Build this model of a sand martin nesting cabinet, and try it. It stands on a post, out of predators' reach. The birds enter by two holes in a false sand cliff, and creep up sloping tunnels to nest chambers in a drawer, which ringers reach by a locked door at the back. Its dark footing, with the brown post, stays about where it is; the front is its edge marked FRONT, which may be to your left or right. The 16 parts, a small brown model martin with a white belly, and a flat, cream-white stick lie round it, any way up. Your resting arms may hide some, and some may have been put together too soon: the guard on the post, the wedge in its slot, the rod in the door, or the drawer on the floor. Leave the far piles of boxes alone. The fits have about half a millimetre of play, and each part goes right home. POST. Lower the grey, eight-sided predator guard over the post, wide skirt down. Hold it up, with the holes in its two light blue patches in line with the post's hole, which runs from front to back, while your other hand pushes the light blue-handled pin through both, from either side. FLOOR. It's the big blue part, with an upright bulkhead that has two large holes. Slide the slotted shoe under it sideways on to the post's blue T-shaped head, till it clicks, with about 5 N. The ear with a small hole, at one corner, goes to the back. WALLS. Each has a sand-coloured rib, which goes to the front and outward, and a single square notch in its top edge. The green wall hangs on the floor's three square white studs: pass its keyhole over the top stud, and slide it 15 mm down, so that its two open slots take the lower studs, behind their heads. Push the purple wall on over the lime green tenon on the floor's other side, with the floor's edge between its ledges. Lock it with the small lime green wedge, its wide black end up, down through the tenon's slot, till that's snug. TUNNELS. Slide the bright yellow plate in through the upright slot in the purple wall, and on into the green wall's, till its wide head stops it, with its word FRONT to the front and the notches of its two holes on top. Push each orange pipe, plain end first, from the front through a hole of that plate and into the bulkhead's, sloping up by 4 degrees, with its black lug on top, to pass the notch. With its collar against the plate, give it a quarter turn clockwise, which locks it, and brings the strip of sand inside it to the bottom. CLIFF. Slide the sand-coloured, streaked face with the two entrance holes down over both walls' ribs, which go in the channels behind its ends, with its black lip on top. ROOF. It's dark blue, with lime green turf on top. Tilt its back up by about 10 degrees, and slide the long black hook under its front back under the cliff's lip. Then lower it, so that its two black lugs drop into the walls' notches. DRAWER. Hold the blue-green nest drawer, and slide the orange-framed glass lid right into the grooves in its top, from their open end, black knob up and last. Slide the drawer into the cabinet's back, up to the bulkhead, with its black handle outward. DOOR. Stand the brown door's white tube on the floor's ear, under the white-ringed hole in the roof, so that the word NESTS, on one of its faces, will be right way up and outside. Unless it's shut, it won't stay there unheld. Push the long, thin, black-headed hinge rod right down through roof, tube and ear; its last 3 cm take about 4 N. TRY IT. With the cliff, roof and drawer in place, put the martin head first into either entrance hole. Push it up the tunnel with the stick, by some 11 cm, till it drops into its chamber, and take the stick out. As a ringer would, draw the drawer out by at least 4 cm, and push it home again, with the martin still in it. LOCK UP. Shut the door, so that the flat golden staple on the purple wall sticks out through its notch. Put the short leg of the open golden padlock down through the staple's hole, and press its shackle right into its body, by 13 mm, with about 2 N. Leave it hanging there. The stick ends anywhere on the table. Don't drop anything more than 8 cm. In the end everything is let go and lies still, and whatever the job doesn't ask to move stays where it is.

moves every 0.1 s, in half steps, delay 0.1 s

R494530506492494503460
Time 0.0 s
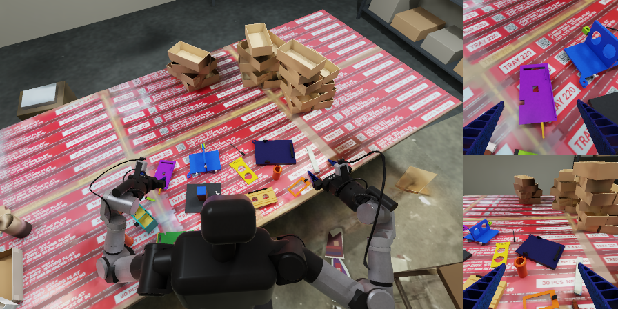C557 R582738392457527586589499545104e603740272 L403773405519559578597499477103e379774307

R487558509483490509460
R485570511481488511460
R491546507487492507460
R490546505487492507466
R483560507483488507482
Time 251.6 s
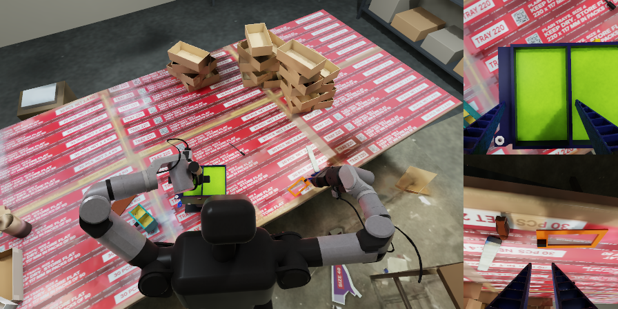C557 R587793405468587539422500437030e609717312 L450755386498590544600501502092e395680327

L467470538522494502460
L460490551522494502463
L458502553522494502476
L458504553522494502490
L458506551522494502500
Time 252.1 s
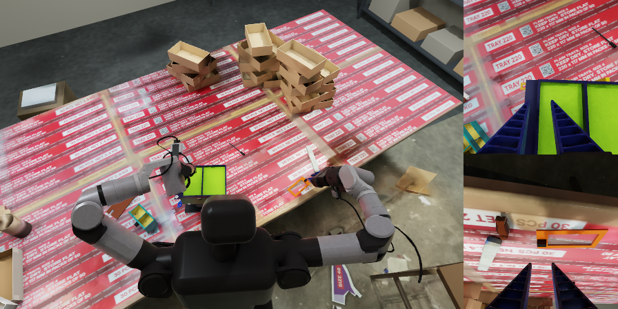C557 R587793405468587539422500437030e609717312 L440749398494579561600502508031e389682323

L458504551522494502500
L456510549522500498500
L454514549525504494500
L461516539519504493500
L463520538519506489500
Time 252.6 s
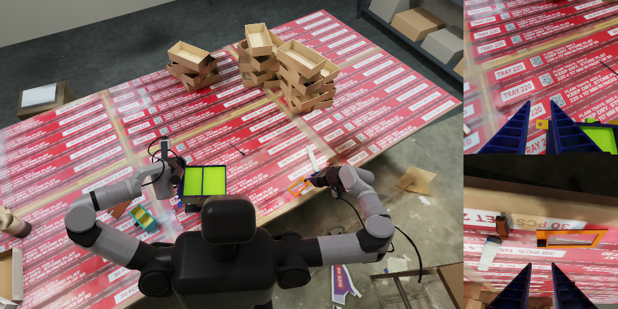C557 R587793405468587539422500437030e609717312 L429750412495563577600498509030e381689321

L459522545523510486500
L466524528515506489500
L471526520511510485500
L472528526516518479500
L465542518510518475500
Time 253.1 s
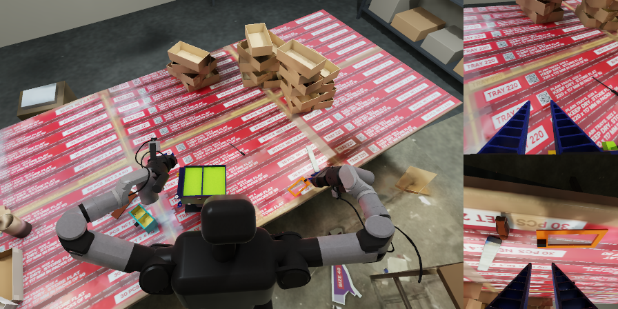C557 R587793405468587539422500437030e609717312 L421754422511548587599484497030e372699314

L475542506504522472500
L476536496500524474500
L475532490500524476500
L476510492505518482500
L481504489503512492500
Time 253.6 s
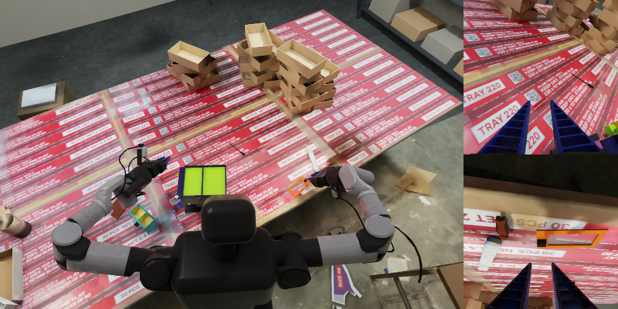C557 R587793405468587539422500437030e609717312 L415763421541537583588462473030e366708306

L489508479494512500500
L485512461490522497500
L476510440490530499500
L461514429492532501500
L468506448496522502500e487546463
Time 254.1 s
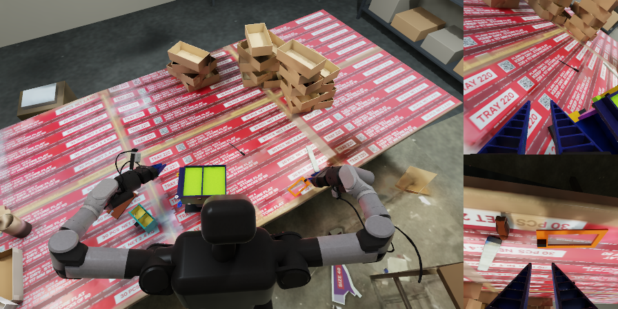C557 R587793405468587539422500437030e609717312 L413765412556540572581458460030e365711301

L471502452500518504500e488544465
L476498444502522504500
L468502442502522506500
L466506441503518510500
L464508441505514512500
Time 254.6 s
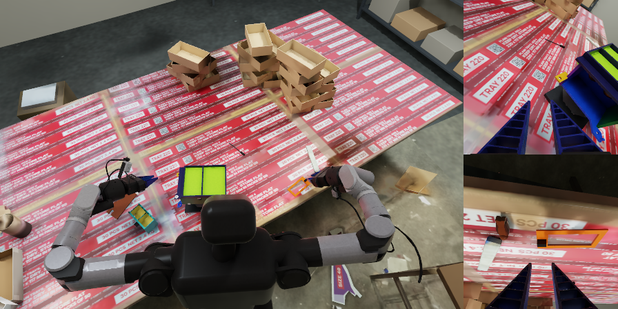C557 R587793405468587539422500437030e609717312 L405766396568544559573462444030e363720292

L466506439505514512500
L478502464502508506500
L478504464503506508500
L472510448507510513500
L468514438507510515500
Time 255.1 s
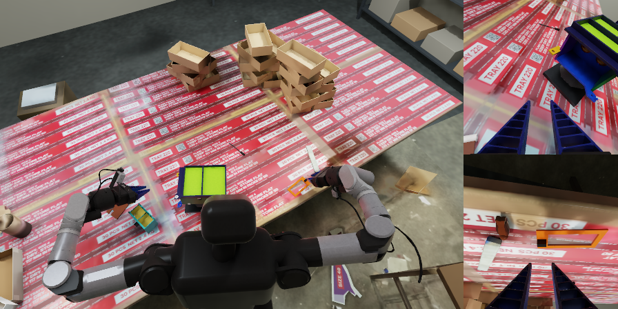C557 R587793405468587539422500437030e609717312 L398769383569548554571471436030e363725283

L480506465503506508500
L482512465503502510500
L473522452505502514500
L470528442505504516500
L482514465503502510500
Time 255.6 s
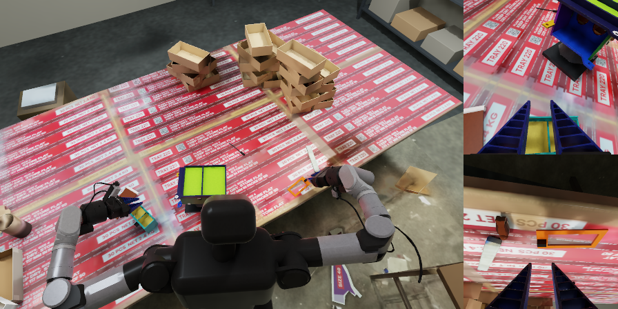C557 R587793405468587539422500437030e609717312 L391773370565554553571482431030e366729273

L484518467501500510500
L477530454503500514500
L476534448503498514500
L484520465501498510500e516494467
L488516473501500508500e514490475
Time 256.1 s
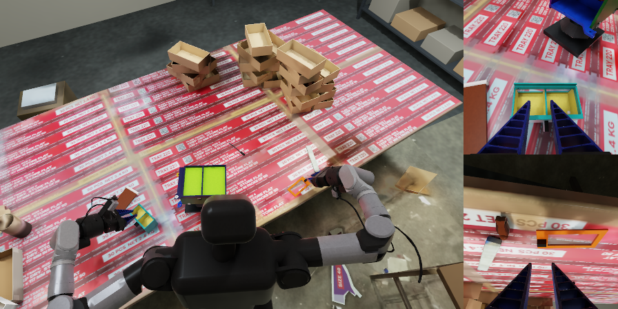C557 R587793405468587539422500437030e609717312 L385780360558560555573492432030e370732262

L488518473501500508500
L488518473501498508500
L491512479501500508500
L493510483
L495508488500500504500
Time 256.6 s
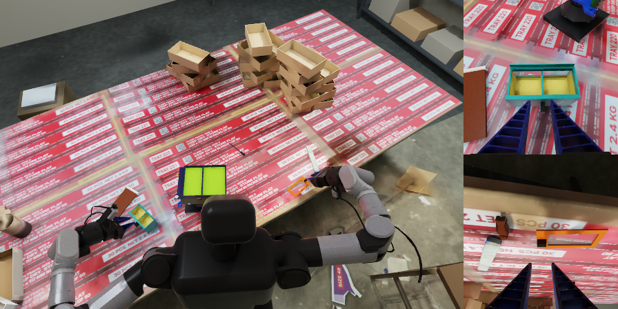C557 R587793405468587539422500437030e609717312 L383784353554563556573497432030e373731257

L495508490
L497506492502500504500
L495506492
L497504492
L497504492500500502500
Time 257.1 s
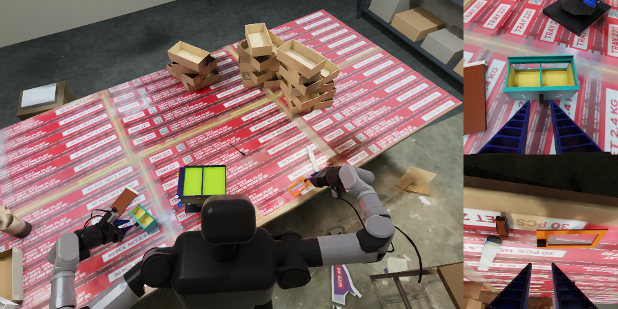C557 R587793405468587539422500437030e609717312 L381786351552564556573499432030e375732255

L495504492
L498502496
hold
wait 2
R496518504 L504516504500500502500
R493532508 L507530509
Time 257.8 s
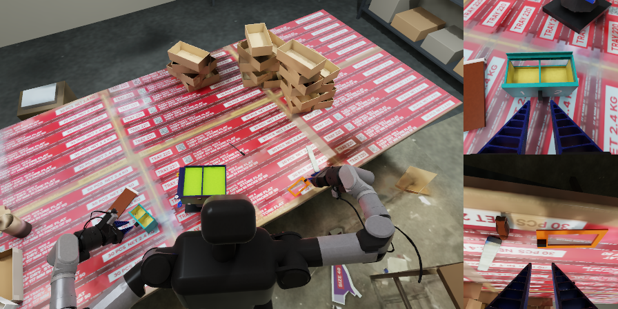C557 R587793406468586539422500437030e609717312 L381787350551565556574500433030e375732254

R496524506 L512524507
R496516506 L510518507
R496518506 L507518509
R496518506e504532500 L507518509
R498510506e502524500 L506510504
